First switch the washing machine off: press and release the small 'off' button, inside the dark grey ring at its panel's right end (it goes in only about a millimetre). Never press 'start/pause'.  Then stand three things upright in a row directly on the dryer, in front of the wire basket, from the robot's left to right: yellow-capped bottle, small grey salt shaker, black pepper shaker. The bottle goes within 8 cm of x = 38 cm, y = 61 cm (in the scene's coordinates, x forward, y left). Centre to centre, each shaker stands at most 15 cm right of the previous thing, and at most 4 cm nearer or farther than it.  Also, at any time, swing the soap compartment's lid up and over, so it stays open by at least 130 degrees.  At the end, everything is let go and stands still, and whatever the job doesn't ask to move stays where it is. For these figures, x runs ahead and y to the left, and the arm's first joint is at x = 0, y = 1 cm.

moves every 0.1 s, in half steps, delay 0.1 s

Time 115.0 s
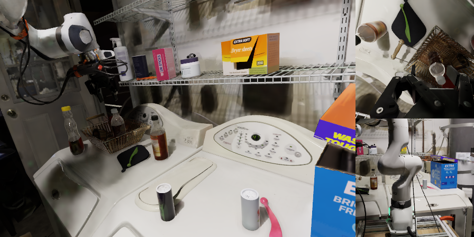C518 R421541468508598520403504522069e395455339

R578500457504510501500
R579502455504510501500
R576504456504510501500
R576504453504510501500
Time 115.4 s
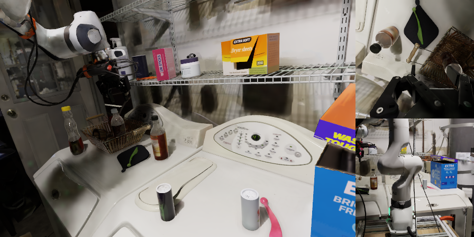C518 R434542462511597520405504531069e396454336

R576506453503510502500
R576508453503510502500
R574510454504510501500
R573512453504510501500
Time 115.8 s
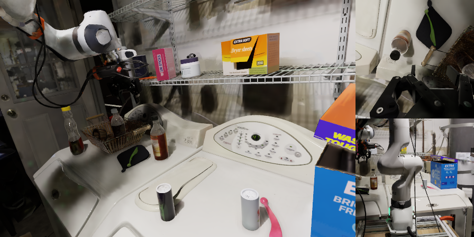C518 R447544456513597520408504539069e397454334

R571512452504508501500
R570514451504508501500
R571514452504510501500
R570516451504510501500
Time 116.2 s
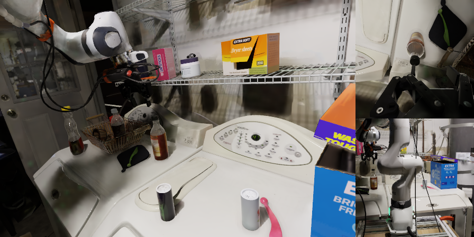C518 R460548449515597520411504546069e399454333

R570516451504510501500
R569516452504510501500
R569518452504510501500
R569518452504510501505
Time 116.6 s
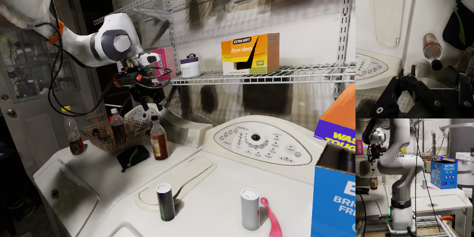C518 R472551441517597520416504554069e401454331

R568520449503510500505
R567522451503508500500
R567524448504508501500
R565526447504510501500
